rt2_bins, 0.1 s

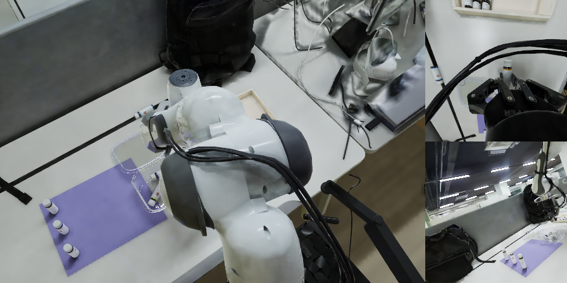R 542 -182 100, -1 0 -100, -100 6 1, 22. Camera 37 102 1117, 41 -30 -86, -59 -81 0

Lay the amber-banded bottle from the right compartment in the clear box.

0 129 137 128 128 128 128 254
